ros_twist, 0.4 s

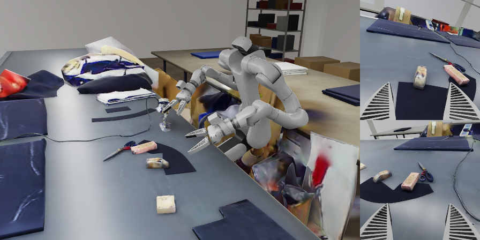R 356 -220 150, 73 41 -55, 41 -90 -13, 119. L 409 236 137, 82 -33 -46, -25 -94 24, 119. Camera 945 1637 812, -31 -89 -34, -94 33 0

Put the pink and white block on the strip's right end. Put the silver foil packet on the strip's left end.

right_twist: {linear: {x: 0.134, y: 0.108, z: -0.037}, angular: {x: 0.00, y: 0.48, z: 0.49}}
right_gripper: {position: 0.119}
left_twist: {linear: {x: 0.093, y: -0.041, z: -0.040}, angular: {x: 0.21, y: 0.35, z: -0.41}}
left_gripper: {position: 0.119}
